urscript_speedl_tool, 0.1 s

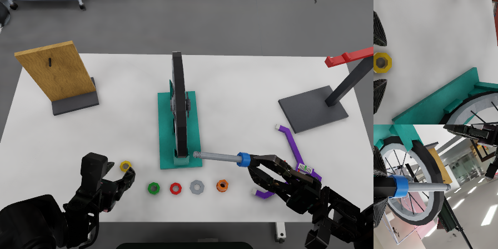R 186 686 219, -84 -7 54, 31 -88 36, 28. L -169 806 240, 18 70 69, 97 0 -26, 47. Camera 861, 2 90 42, 100 -3 0

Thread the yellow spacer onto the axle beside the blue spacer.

speedl(in_tool([0.000, 0.000, 0.000, 0.00, 0.00, 0.00]), a=5) # right
rq_move(255) # right
speedl(in_tool([-0.001, 0.002, 0.009, 0.00, 0.00, 0.00]), a=5) # left
rq_move(125) # left
